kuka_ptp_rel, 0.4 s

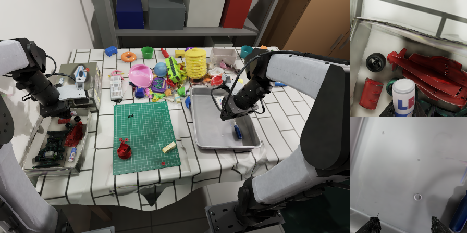R joints -14 86 60 -55 -12 -24, 287 -267 103, 20 15 -97, 19 -98 -11, 39. L joints 8 110 85 -59 8 85, 381 263 86, 11 -13 -99, -97 -22 -8, 12. Camera -67 27 578, 61 -18 -77, -20 -98 7

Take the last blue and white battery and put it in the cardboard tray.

R: PTP_REL {A1 -4.70, A2 8.21, A3 4.84, A4 -0.47, A5 5.21, A6 4.42}
R: GRIP(37.9)
L: PTP_REL {A1 5.81, A2 1.40, A3 -10.56, A4 17.73, A5 1.45, A6 13.38}
L: GRIP(0.0)
